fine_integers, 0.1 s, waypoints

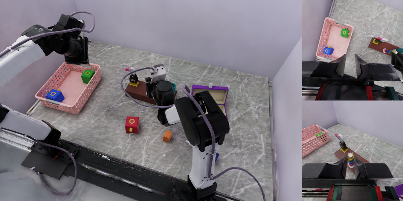R 386 13 134, 77 63 -7, 63 -77 -1, 23. L 302 274 258, 67 23 -70, 33 -95 1, 33. Camera -211 -204 799, 59 21 -78, 33 -95 -1
38615,1345,13414,-19004,-6719,-17604,2264,30156,27359,25809,-27533,-4650,-11497,3319

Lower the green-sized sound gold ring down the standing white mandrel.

38773,1390,11413,-19318,-6806,-17260,0,30227,27255,25848,-27485,-4622,-11569,3360
